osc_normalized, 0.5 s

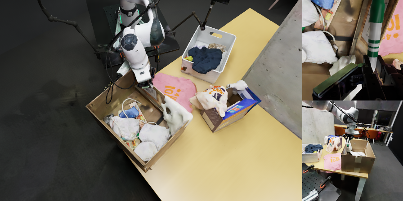R 735 -33 332, 3 22 -97, -66 73 15, 16. Camera 1275 -174 1221, -44 12 -89, 27 96 0

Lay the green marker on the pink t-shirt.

[-0.169, 0.560, -0.096, -0.250, -0.097, -0.144, 0.99]
